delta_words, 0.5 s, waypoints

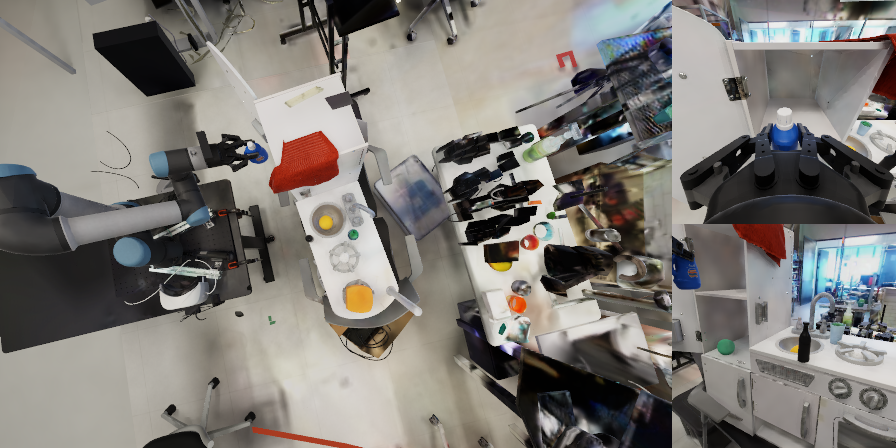R -295 850 358, 89 33 32, 34 0 -94, 38. Camera 1200, 0 99 11, 100 0 0

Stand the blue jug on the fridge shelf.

R right 109 down 2 away 39 tipaway 0 close 38
